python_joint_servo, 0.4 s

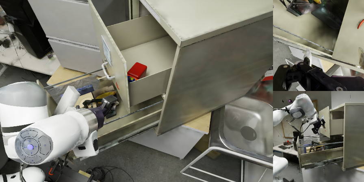R joints -85 -44 23 -121 52 98 42, 405 -231 501, 65 -1 -76, 73 -27 63, 91. Camera 156 -453 1107, 51 22 -83, 39 -92 -1
arm.servo_j([-1.484, -0.773, 0.394, -2.106, 0.907, 1.712, 0.725])
arm.gripper.move(0.091)

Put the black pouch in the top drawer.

arm.servo_j([-1.514, -0.877, 0.503, -2.200, 0.886, 1.694, 0.979])
